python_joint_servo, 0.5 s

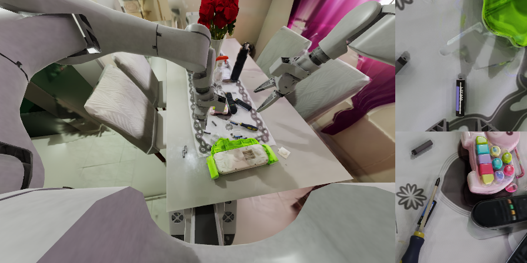R joints -16 -82 -27 -115 17 -34 78, 487 -291 173, 17 35 -92, 98 -13 14, 119. L joints -45 24 104 -114 -45 67 -43, 397 -13 77, -3 -6 -100, -96 26 1, 22. Base. Head 0 58. Camera 47 24 588, 52 0 -85, -1 -100 -1
right.servo_j([-0.287, -1.432, -0.472, -2.010, 0.294, -0.597, 1.356])
right.gripper.move(0.119)
left.servo_j([-0.787, 0.416, 1.812, -1.990, -0.792, 1.175, -0.755])
left.gripper.move(0.022)
base.move(0.000, 0.000, 0.000)
head.move(0.000, 1.007)

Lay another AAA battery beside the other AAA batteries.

left.servo_j([-0.743, 0.274, 1.904, -1.877, -0.810, 1.165, -0.669])
left.gripper.move(0.024)
